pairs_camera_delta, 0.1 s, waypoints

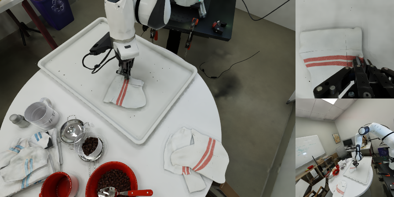R -91 -99 719, -3 58 81, 39 -74 55, 9. Camera 636, 0 -46 -89

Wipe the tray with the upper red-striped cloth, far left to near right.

position x=-32 y=-67 z=+31 rotation rx=-1.3 ry=-0.4 rz=-0.1 grip=-9
